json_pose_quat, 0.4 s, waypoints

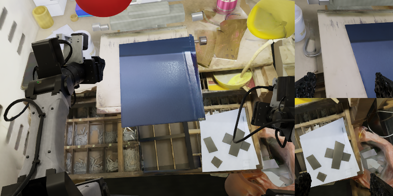R 275 -245 74, 50 -4 -87, -16 -99 -5, 64. L 356 264 217, 78 -19 -59, -11 -98 18, 61. Camera -111 24 816, 51 11 -86, 7 -99 -8
{"right": {"position": [0.275, -0.245, 0.074], "rotation": [0.002, -0.962, 0.082, -0.259], "gripper": 0.064}, "left": {"position": [0.356, 0.264, 0.217], "rotation": [0.104, 0.892, -0.010, 0.440], "gripper": 0.061}}

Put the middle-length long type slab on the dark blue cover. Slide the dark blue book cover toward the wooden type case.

{"right": {"position": [0.288, -0.230, -0.039], "rotation": [-0.002, -0.946, 0.127, -0.298], "gripper": 0.063}, "left": {"position": [0.434, 0.252, 0.175], "rotation": [0.110, 0.858, -0.004, 0.502], "gripper": 0.060}}
